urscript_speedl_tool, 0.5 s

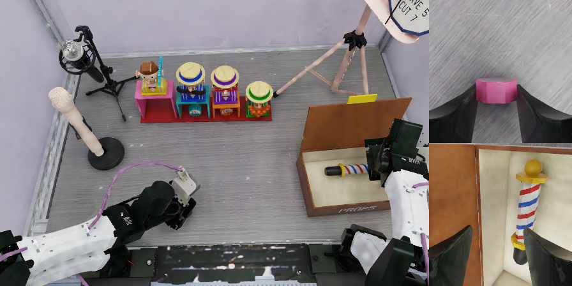R 398 848 425, 34 78 53, 12 52 -84, 57. L -121 930 313, 54 67 52, 69 1 -73, 40. Camera 957, -3 87 49, 100 4 0

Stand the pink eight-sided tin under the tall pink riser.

speedl(in_tool([-0.019, 0.026, 0.054, -0.24, -0.13, -0.03]), a=5) # right
rq_move(90) # right
speedl(in_tool([0.019, -0.001, -0.008, -0.01, 0.08, -0.01]), a=5) # left
rq_move(255) # left
